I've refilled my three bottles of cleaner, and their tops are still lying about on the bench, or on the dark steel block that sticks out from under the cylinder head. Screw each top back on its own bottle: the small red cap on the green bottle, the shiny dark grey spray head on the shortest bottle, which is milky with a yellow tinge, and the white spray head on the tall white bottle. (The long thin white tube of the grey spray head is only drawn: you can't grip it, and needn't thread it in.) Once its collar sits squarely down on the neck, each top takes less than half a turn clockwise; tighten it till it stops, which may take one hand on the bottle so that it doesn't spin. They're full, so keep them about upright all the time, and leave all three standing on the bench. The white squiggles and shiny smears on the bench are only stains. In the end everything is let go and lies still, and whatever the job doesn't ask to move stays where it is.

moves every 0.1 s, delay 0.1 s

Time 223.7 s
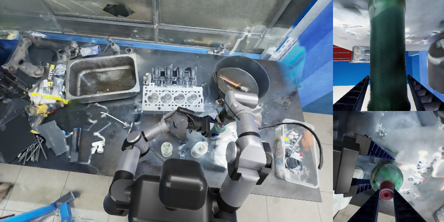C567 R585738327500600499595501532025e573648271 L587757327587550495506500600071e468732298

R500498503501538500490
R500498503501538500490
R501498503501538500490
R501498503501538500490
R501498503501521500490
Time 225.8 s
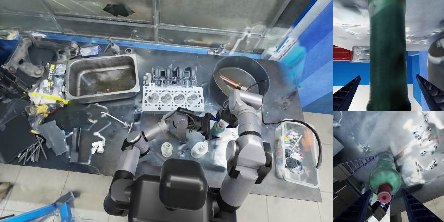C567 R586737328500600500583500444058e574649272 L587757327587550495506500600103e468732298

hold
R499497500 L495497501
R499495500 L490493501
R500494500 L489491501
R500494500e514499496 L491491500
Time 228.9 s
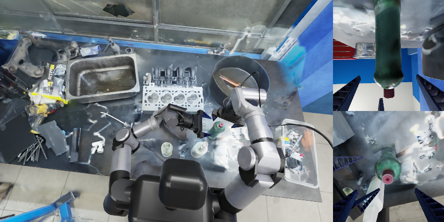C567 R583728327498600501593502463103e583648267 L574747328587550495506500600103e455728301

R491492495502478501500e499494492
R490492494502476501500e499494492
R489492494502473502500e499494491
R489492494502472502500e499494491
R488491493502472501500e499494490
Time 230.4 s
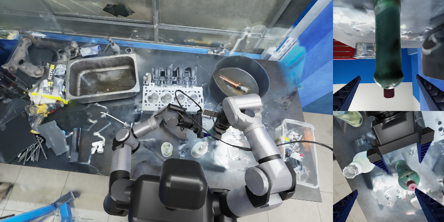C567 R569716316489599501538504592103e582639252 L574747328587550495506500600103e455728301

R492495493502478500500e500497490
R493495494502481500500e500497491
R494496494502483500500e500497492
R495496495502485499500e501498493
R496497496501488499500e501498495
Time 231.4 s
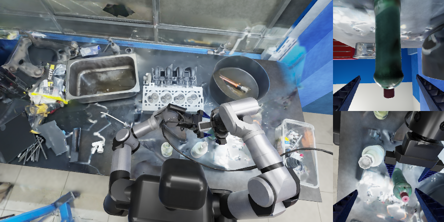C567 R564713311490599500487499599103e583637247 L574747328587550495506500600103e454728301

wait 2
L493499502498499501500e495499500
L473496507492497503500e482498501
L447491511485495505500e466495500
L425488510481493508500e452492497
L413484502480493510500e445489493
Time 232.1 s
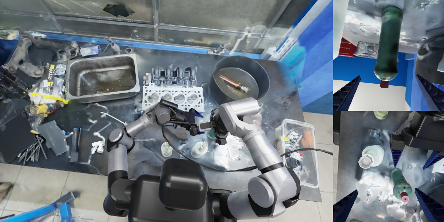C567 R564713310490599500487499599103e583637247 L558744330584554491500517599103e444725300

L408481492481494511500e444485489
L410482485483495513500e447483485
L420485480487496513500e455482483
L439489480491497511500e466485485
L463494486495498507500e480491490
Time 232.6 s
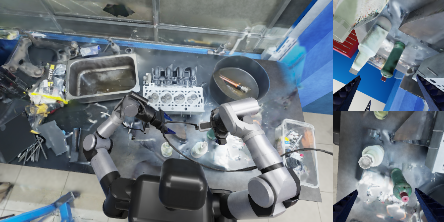C567 R564713310490599500487499599103e583637247 L513735322573565480483546587103e419718293

L486499494498500503500e493497496
L498501498
hold
hold
hold
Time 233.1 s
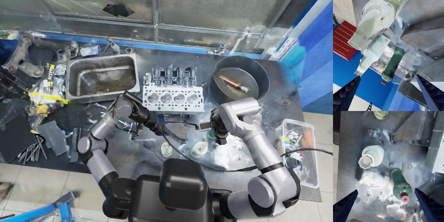C567 R564713310490599500487499599103e583637247 L507734319570568478481548586103e414716290

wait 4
L494505504499497501500e496501497
L477518514496490505500e487503490
L452536527492480510500e476505480
L426550532489472515500e468504471
L403560528486467520500e463500464
L385564517484464523500e463493459
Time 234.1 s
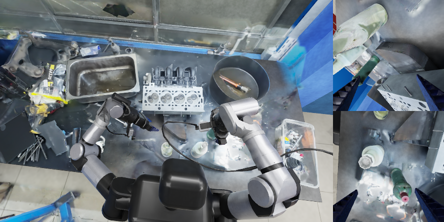C567 R564713310490599500487499599103e583637247 L483751329563577490447552566103e405716281

L372561502484463526500e466487457
L366552486484464529500e471481459
L371537473485467529500e478476464
L383523466487472528500e484474470
L403510466490478525500e490475478
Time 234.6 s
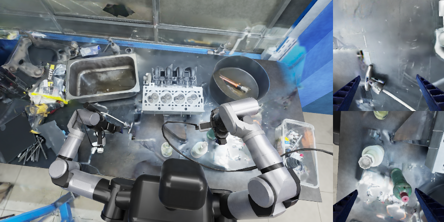C567 R564713310490599500487499599103e583637247 L423776324528596493404528508103e391709262

L429502472492484519500e494480485
L458499483495490511500e498487493
L483499493498496504500e499495497
L496501498
hold
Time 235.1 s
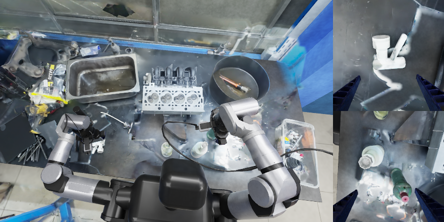C567 R564713310490599500487499599103e583637247 L392778311503599484402500481103e389700255

hold
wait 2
L499505499
L500511498
L500515497
L501516497501500500500
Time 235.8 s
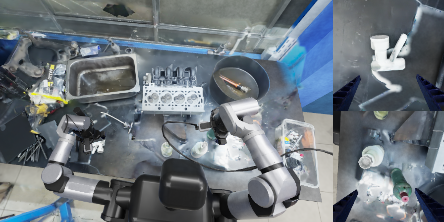C567 R564713310490599500487499599103e583637247 L391781311503599484402500481103e389702255

L501514497
L501513497
L501514498
L501511497
L501509497
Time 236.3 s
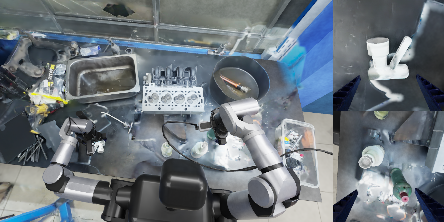C567 R564713310490599500487499599103e583637247 L392788310503599485402500481103e388705254

L501510498
L501512497
L500507498499500500460
L500503498499500500460
L500500500500500500460
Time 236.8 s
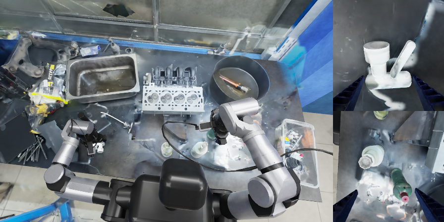C567 R564713310490599500487499599103e583637247 L392792309503599485402500480081e389707254

L500500500500500500460
L500500500500500500460
L500500500500500500460
hold
L500494500
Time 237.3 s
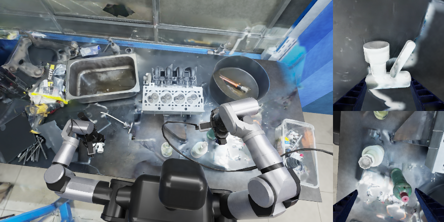C567 R564713310490599500487499599103e583637247 L392792309503599484402500480072e389707254

L500488500
L500485500
L501486500
L500486500
L500486499
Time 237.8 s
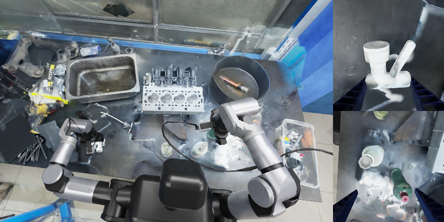C567 R564713310490599500487499599103e583637247 L392786309503599485402500480072e388703254

L500492499
hold
hold
hold
L508501502501501497490e500502500
L529504509503505490490e501510502
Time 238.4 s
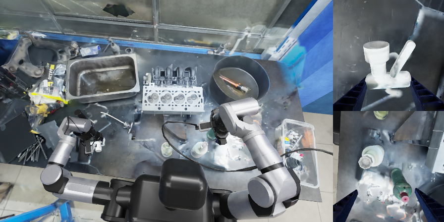C567 R564713310490599500487499599103e583637247 L392783309503599485402500481072e389702254

L558505519506511481490e503520508
L586499528509517472490e507529514
L609487532512522466490e512534521
L625471533515526462490e518536528
L635451527518529459490e526536535
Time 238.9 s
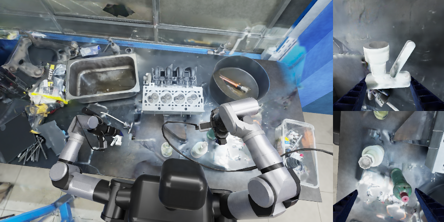C567 R564713310490599500487499599103e583637247 L434780322545589493412546513072e392714261

L636432516520531458490e533532540
L630417502521532459490e540525543
L617409488521531461490e545517543
L600409475519529464490e547510540
L580415467516525468490e545504534
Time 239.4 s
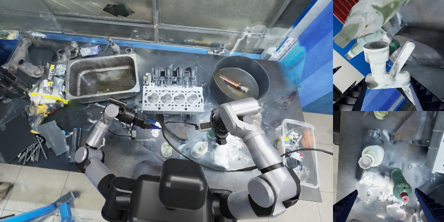C567 R564713310490599500487499599103e583637247 L501741326589540478486569571072e410728281

L560428465513521474490e540499527
L540447470509516481490e531497520
L522469482505509489490e519497511
L508489494502503496490e507498504
L502497500
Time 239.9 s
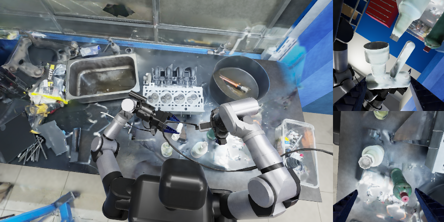C567 R564713310490599500487499599103e583637247 L525713312589514456531551580072e426729293

hold
hold
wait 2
L505499499501500499490e501500501
L516497496505501495490e506500503
L529494491509502490490e512500505
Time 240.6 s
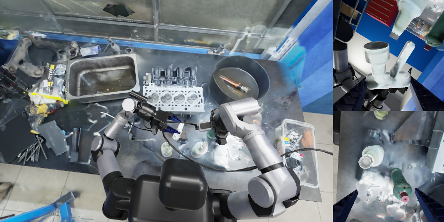C567 R564713310490599500487499599103e583637247 L527712313589513457532548581071e427728294

L540492485512502487490e517500507
L546492481515502486490e521500508
L548493477515502486490e523499508
L545495476514502487490e522498507
L539498476513501489490e519498506
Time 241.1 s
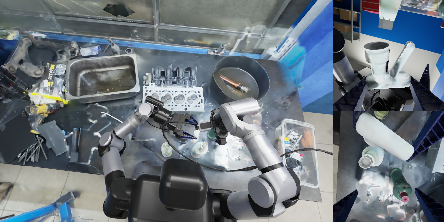C567 R564713310490599500487499599103e583637247 L549708306590503457542517589071e435728297

L530499481510500492490e515499504
L517500487506501496490e509499502
L506500494e504499501
L502500498
hold
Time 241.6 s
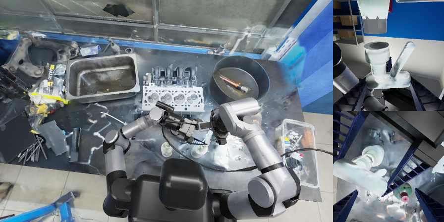C567 R564713310490599500487499599103e583637247 L560707300590500456544501590071e441728299

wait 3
L500503500
L500506500499500500490
L500507501
L500505501
L500505500
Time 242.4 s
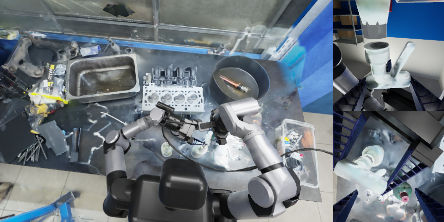C567 R564713310490599500487499599103e583637247 L560709300590499456544501590071e442729299

L499506500
L499507500
L499506500
L500506500
L500505500
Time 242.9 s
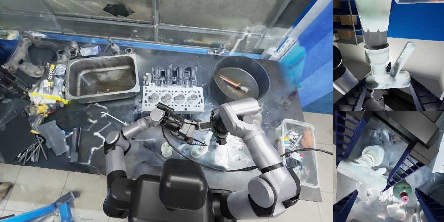C567 R564713310490599500487499599103e583637247 L560711300590499456544501590071e442730298

L499504500
L499505500
L499505500
L499506500
L500505501
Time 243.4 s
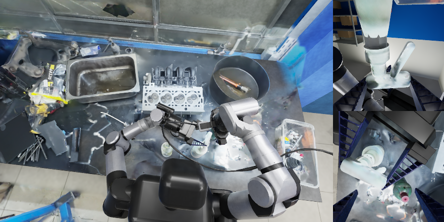C567 R564713310490599500487499599103e583637247 L560712300590499456544501590071e442731298

L500505500
L499505500
L499506500
L500505500
L500503500
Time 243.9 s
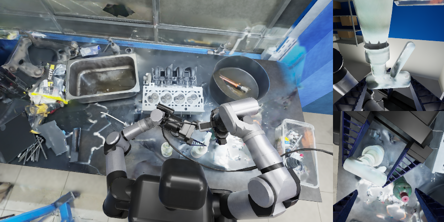C567 R564713310490599500487499599103e583637247 L560714300590499456544501590071e442732297

L499502500
hold
hold
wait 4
L500500500500500500533
L500500500500500500533
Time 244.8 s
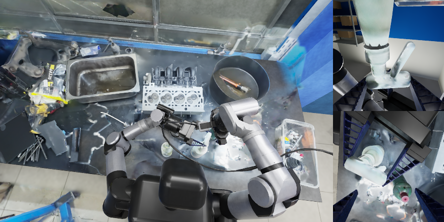C567 R564713310490599500487499599103e583637247 L560715300590499456544502590074e442732297

L500500500500500500527
L500500500500500500507
hold
hold
hold
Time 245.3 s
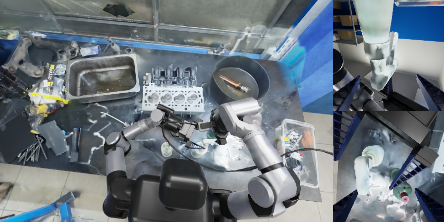C567 R564713310490599500487499599103e583637247 L560715300590499456544502590103e442732297

hold
hold
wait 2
L502519500503501504500e501499500
L503554500510503513500e505496503
L501561500511503515500e506495503
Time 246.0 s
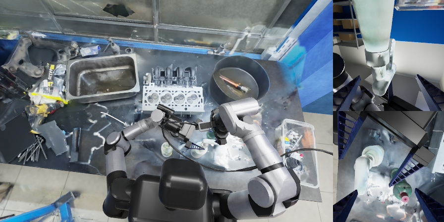C567 R564713310490599500487499599103e583637247 L560718300590502456544501590103e442732297

L500529500505502507500e503497502
L501505500
L501498501
hold
hold
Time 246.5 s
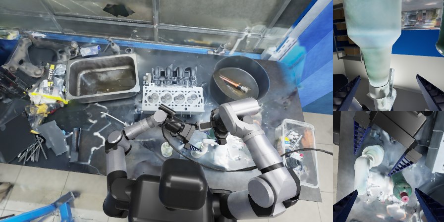C567 R564713310490599500487499599103e583637247 L560733300587518454547499588103e444730299

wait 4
L500512492505503509500e504489505
L495536485515508525500e512468513
L491538489518509527500e514462514
L494517497510504513500e508479507
L498504501502500503500
hold
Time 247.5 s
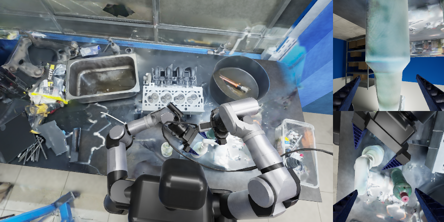C567 R564713310490599500487499599103e582637246 L558745296572550453555500584103e447720303

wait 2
R493496492500498499500e494497494
R481490474500494495500e481490478
R476487461500491491500e472487465
R483490467500493492500e477491469
R494496484500498496500e490496485
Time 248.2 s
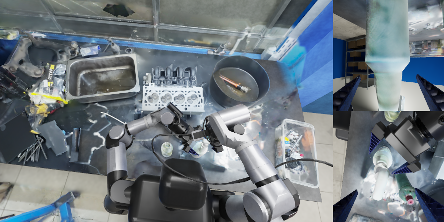C567 R558710301496600500479499598103e576634238 L558745296573550453555500584103e447720303

R500500496
hold
hold
hold
R500506500500499500460 L500500500500500500460
R500512500500499500460 L500500500500500500460
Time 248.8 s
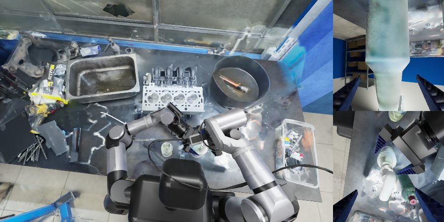C567 R556709297499600500477500597096e574633235 L558745296573550453555500584096e447720303

R501515500500499500470 L500499499500500500460
R501515500500499499489e514503506 L500499499500500500460
R501515499e516504508 L500499500500501500460
R498515499 L501499500500501500460
R500515499499499500500 L501499499500500500460
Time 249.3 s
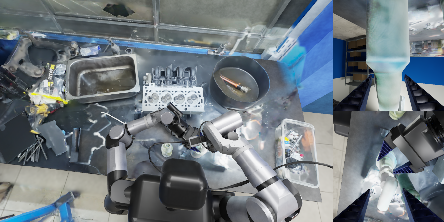C567 R557716297500600501476499597059e578634237 L558745296572550453555500584061e447720303

R501513499
R501512500e510503506
R500511500e512504506
R499511499
R500510499
